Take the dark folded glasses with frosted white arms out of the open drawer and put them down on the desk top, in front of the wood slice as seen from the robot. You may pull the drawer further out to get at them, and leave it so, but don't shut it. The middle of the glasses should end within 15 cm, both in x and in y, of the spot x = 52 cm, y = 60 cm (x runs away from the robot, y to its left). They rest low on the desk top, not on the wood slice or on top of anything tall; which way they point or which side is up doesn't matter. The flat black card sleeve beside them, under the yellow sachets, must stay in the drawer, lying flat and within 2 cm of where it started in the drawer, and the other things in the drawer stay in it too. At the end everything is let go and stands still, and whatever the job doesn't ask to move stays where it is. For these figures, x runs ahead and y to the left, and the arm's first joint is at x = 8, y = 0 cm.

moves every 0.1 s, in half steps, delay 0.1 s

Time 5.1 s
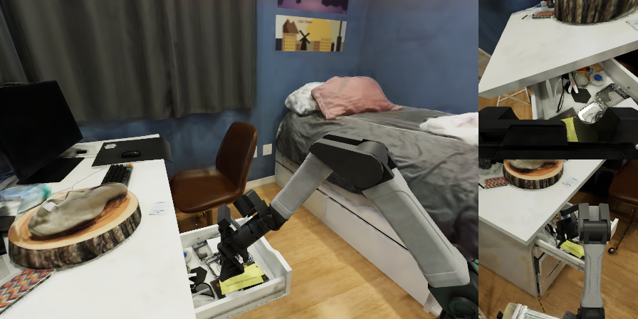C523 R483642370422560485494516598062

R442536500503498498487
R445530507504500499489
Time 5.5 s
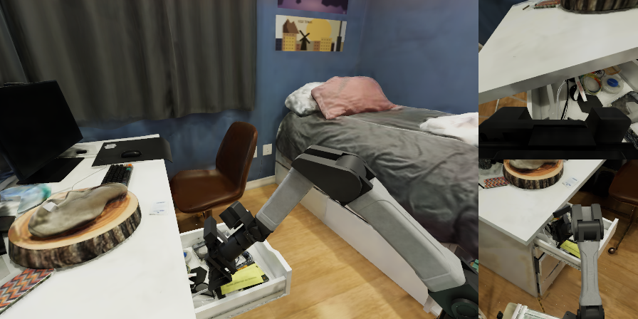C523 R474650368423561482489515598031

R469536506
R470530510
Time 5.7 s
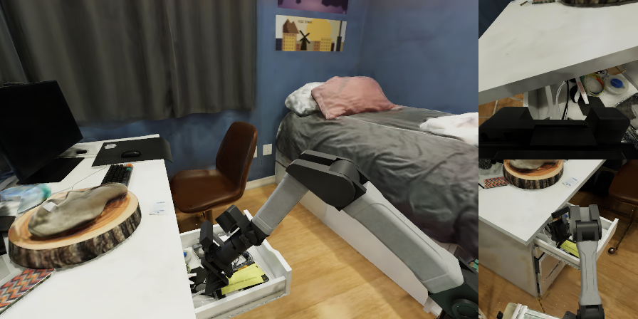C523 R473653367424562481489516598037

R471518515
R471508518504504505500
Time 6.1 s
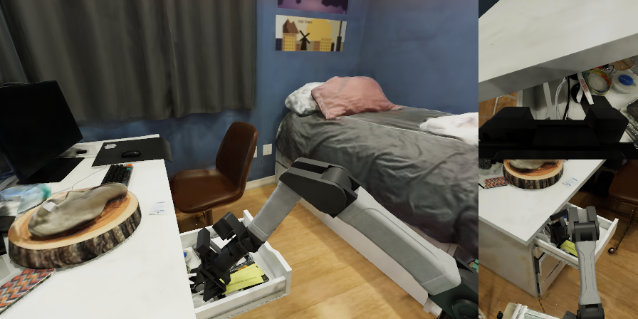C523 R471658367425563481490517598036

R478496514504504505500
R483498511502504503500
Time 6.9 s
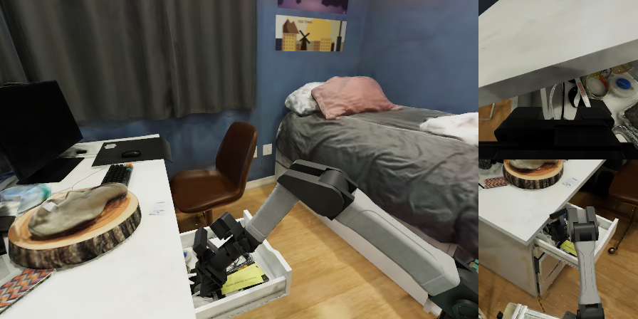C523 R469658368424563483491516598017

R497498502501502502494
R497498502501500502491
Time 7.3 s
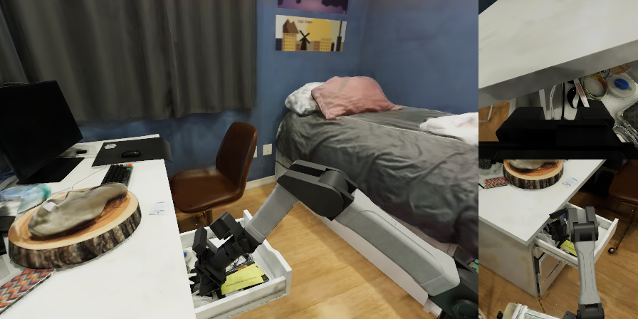C523 R468658368423562484492515598016

R500486500
R502474499
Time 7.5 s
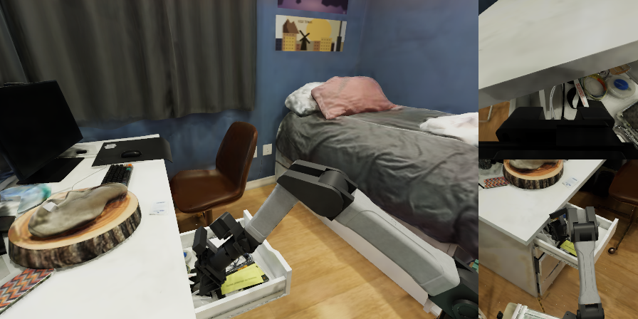C523 R468658368423562484492515599016

R502460499
R502446499
R502438499
R498428501
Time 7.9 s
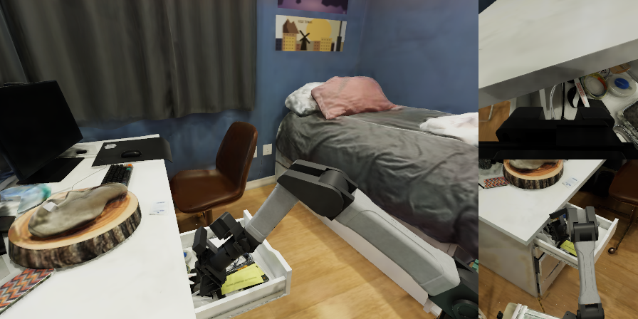C523 R469657368424563484492516598015

R498436501
R502450499
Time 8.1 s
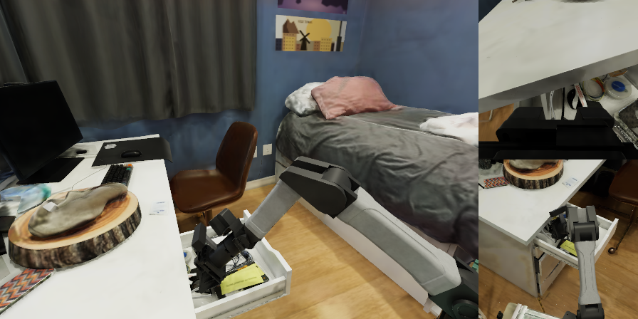C523 R468654369424562484492515598015

R505466496
R506472495
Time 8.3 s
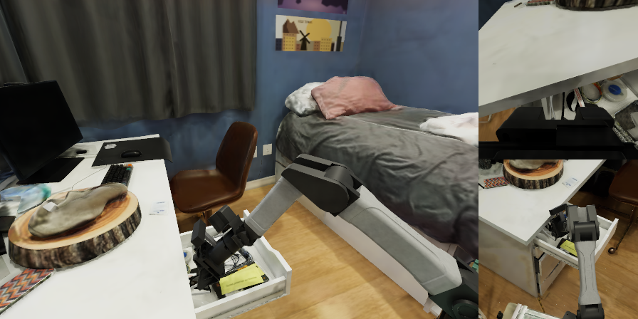C523 R468652369423562484492515599015

R506472495
R505470496
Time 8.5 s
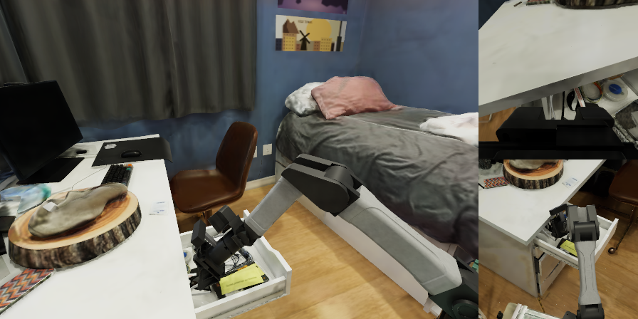C523 R468652369424563484492515598015

R503472498
R500478500
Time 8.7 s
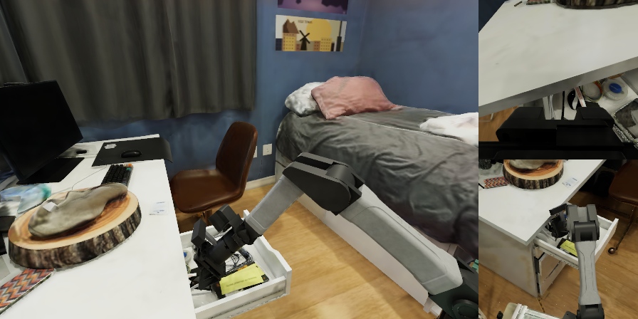C523 R468650368424563484492516598015

R500490500
hold
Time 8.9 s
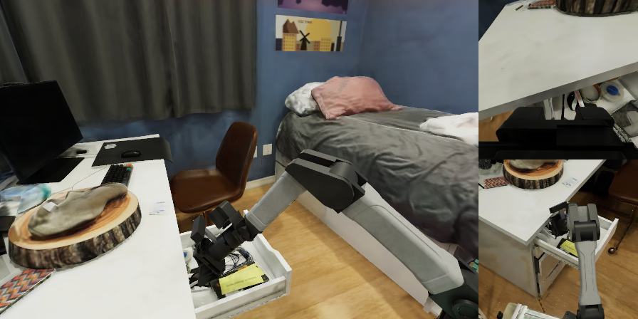C523 R468648369424563484492515599015

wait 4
R520494503
R542488505
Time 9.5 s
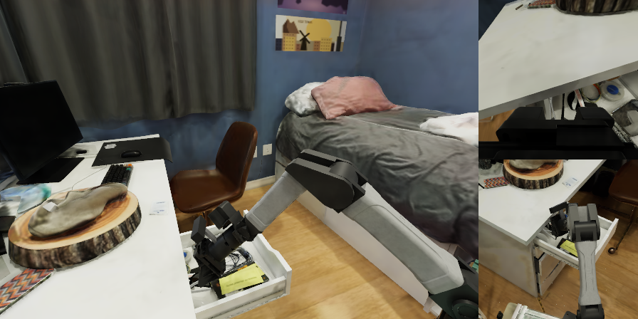C523 R469649368424563484492516598015

R561482511
R567474522502498506490
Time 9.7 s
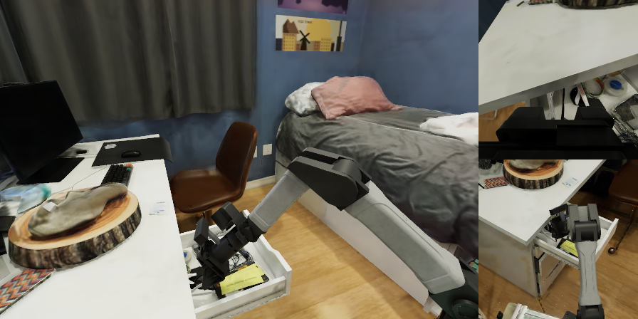C523 R475649365426565482492518598015

R571472533505498509490
R575476535507498510490
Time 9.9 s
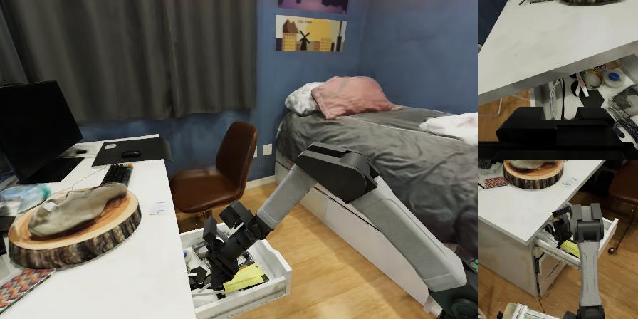C523 R481647367426565482493519598015

R546482527507496510490
R536464520507494510490
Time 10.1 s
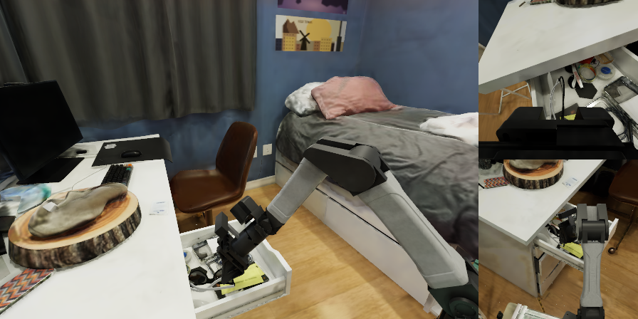C523 R488645369426565484494519598015

R531442517506494508490
R524410512506494508490
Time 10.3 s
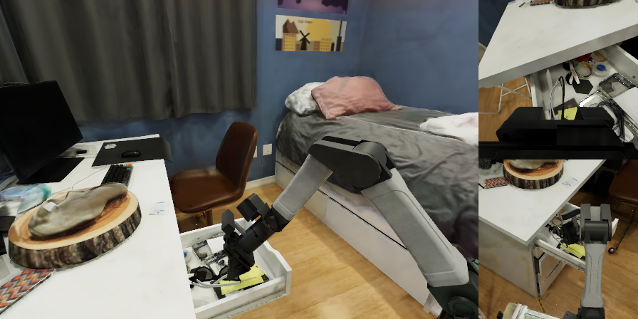C523 R490643370425564484493517598015

R511392511503496508490
R505386509
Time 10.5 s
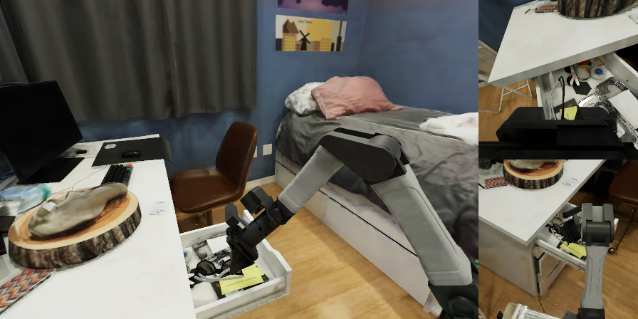C523 R491633371423562485492515599015

R505392504
R487398493
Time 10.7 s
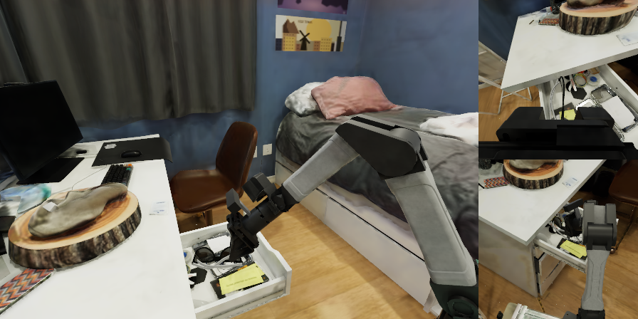C523 R491624371422561485492514599015

R467400487496500495490
R444432477496504495490
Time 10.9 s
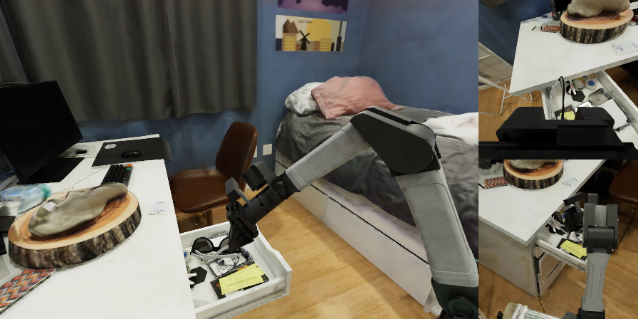C523 R489615372422560485491513599015

R429464467495506494490
R436494466494508492490
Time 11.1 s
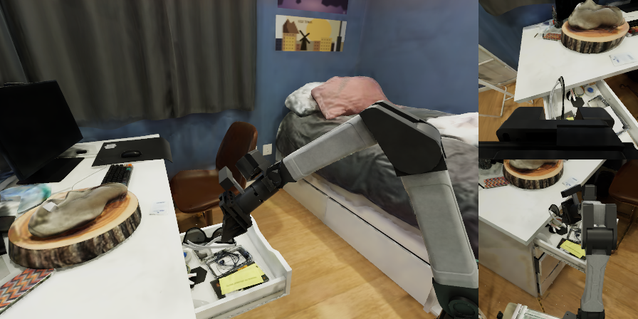C523 R483608368421559484490513599015

R434514473495512491490
R429530484495514491490
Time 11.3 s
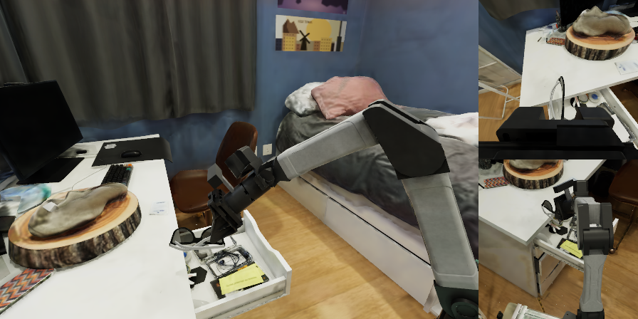C523 R477605364421559484490513599015

R434540490494514489490
R429540487495514491490
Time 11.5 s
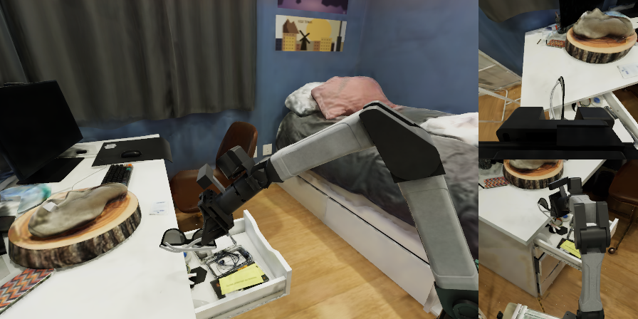C523 R473606362421560485492513599015

R425534485497514492490
R434530490498512494490
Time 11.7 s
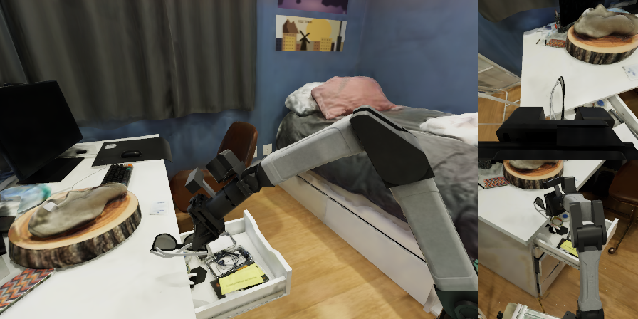C523 R468607360421560486493514599015

R429530487498512494490
R428536485500512493490
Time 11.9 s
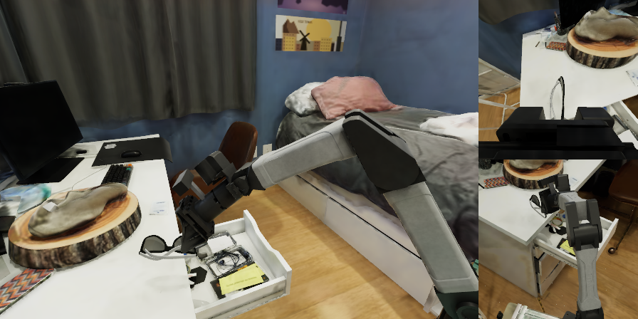C523 R462607358421560487495514599015

R438538492498512491490
R438542485498512491490
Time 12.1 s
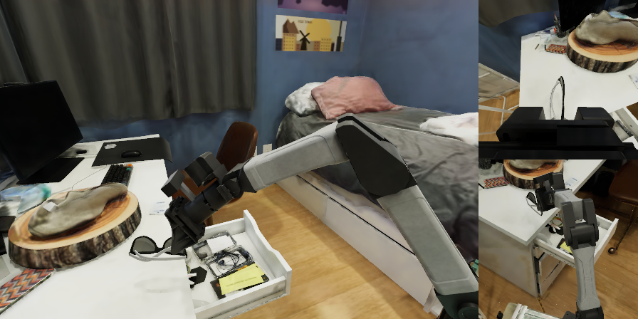C523 R454606356420559489496513599015

R435542482497512490490
R447542490498512491490
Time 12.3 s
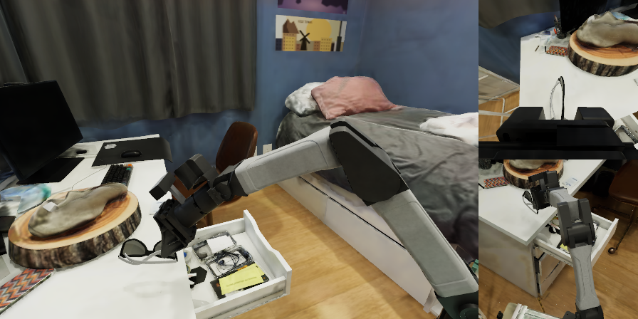C523 R450606354420560490498514599015

R443548486498512491490
R441554482497512490490
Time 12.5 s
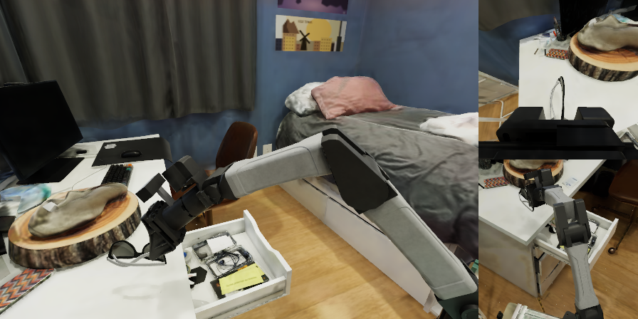C523 R445606351420559491499513599015

R451552492497510490490
R461570492497508490490
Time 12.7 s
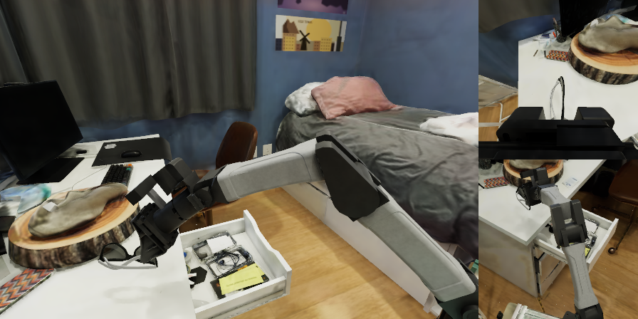C523 R440606350419559492500513599015

R474588492496508488490
R480592500497508490490
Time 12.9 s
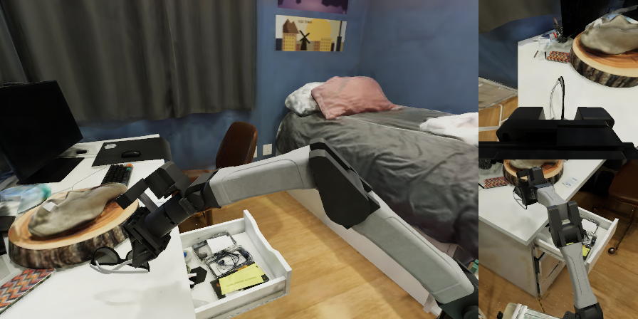C523 R437609348420559493501514599015

R487592503497506490490
R494574505500506493490
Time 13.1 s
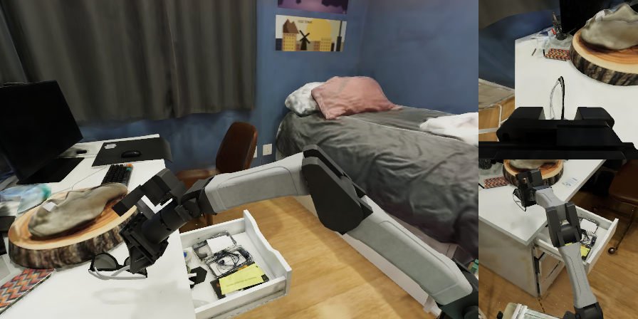C523 R436614348421562493503515599015

R492554509
R490542510
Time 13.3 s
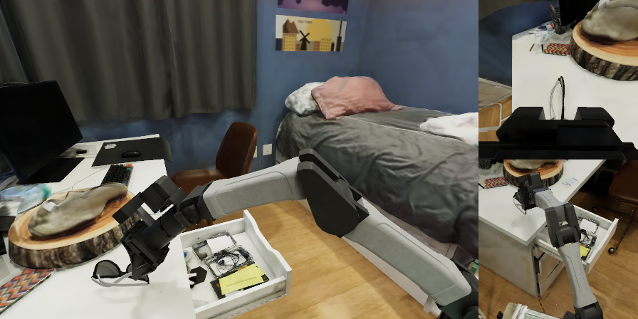C523 R437616348422562493504515599015

R490542507
R492542506500502497536
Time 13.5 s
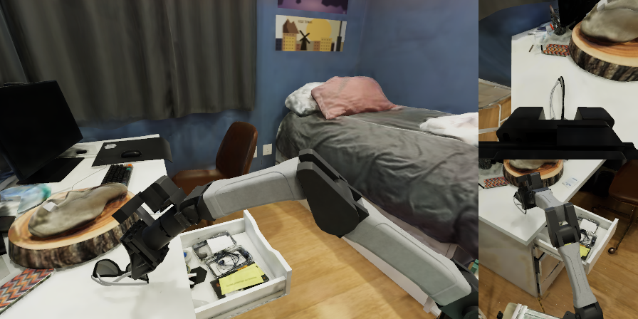C523 R436616348422562494504515599015

R494544505500502497536
R495544504500502497530
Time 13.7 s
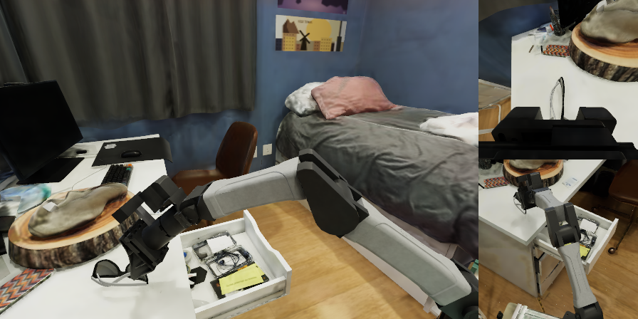C523 R436616348421562494504515599041

R495544504500502497509
R498542504
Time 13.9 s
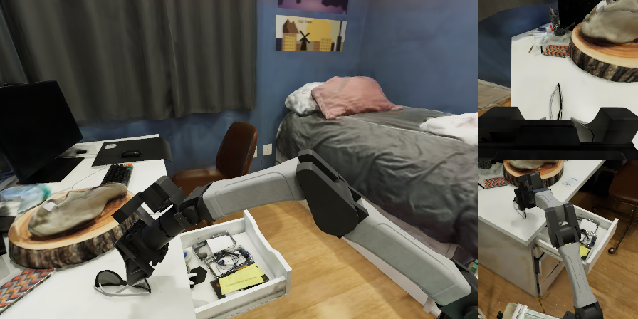C523 R435617349421561494504514599051

R500534503
R500516503
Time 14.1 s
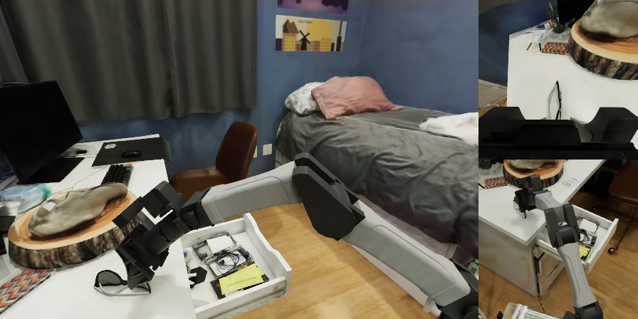C523 R436622349423563494505515599051

R497496502
R503460500
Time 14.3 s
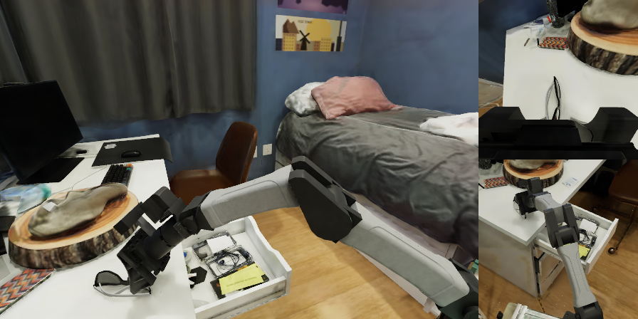C523 R436623349423564494505515599051

R511432501
R526404500
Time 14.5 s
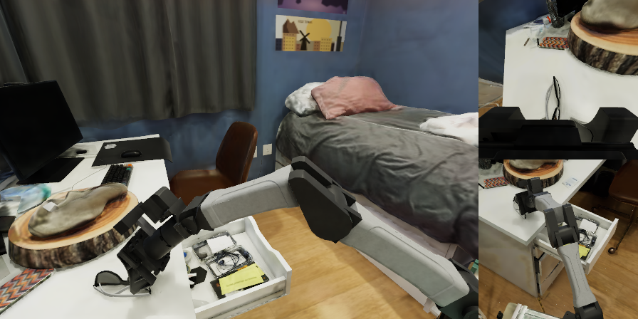C523 R436623349423564494505515599051

R540376499
R543364500
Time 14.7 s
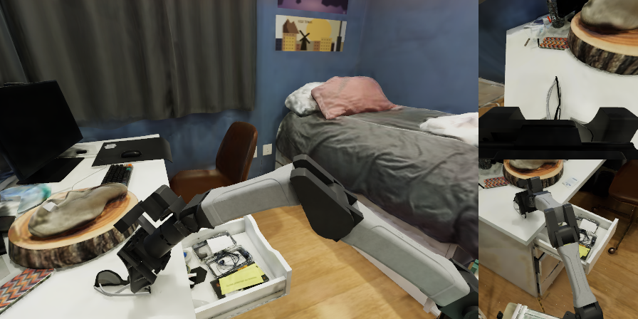C523 R438619348424564494505515599051

R540368502
R531412501
